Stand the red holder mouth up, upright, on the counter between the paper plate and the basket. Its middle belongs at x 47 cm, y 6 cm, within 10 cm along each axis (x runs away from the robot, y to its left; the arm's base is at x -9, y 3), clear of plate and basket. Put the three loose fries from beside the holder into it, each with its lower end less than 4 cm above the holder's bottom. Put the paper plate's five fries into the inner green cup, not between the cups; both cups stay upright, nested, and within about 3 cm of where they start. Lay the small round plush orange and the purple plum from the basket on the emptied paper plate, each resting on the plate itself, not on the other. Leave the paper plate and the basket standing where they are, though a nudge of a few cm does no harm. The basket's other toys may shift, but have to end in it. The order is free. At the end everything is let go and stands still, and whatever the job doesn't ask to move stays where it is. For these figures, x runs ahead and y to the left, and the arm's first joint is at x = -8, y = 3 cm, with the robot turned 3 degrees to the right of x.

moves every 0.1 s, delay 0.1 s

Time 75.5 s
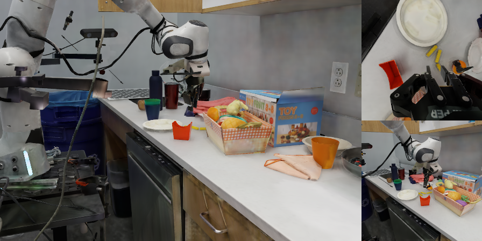C513 R513564588498596529546475585030e421448517

R526509520485479488500
R525510518485479488500
R523511517484479489500
R522521515485481490500
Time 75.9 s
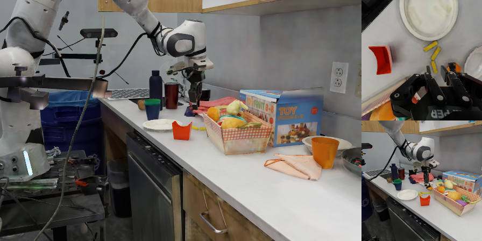C513 R516565593505598517527482595030e423451522

R520530513486483491500
R518529510490487493500
R517530509493491494500
R518527508495493495500
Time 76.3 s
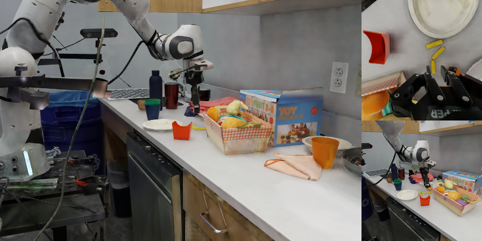C513 R518570595510599506510493599030e424454527

R518525508496494495500
R517523508497494495500
R516521509498495495500
R515518508498496496500
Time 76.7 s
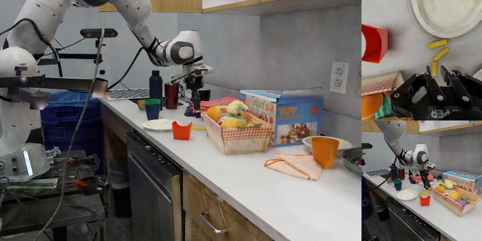C513 R519576596512599502505497600030e426457529

R514517508498496496500
R515516508498496496500
R514517508498495495500
R514516508499496496500
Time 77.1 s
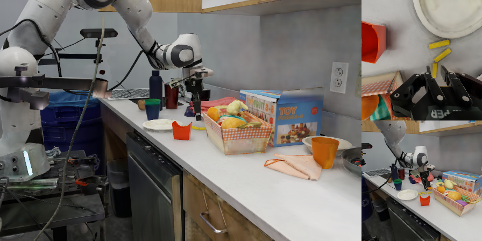C513 R519579596514599501501499600030e427458531

R513514508499497496500
R513511507499497497500
R513509507499498497500
R513508507500498497500
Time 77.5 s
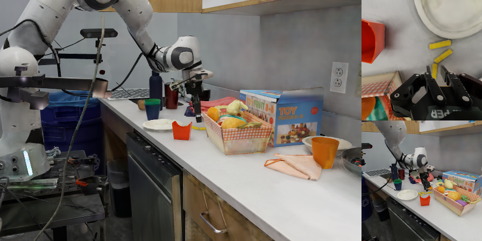C513 R520580596515599500500500600030e428459532

R512508507500498497500
R510508506
R507506504
R504503503
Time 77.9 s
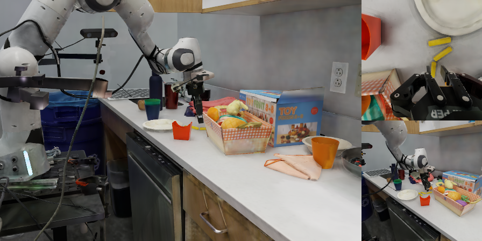C513 R522582598517599500498500600030e429461532

R502500501
R500498500
R499497499
R498498499
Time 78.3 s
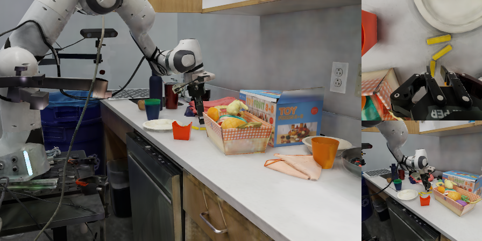C513 R523582598518598500498500600030e430462533

R498498499
R498499499
R498499498
R498499498
R498499498
R498499498
R498499498
R498499499
R498499499
R498499499
R498499499
R498499499
R498499499
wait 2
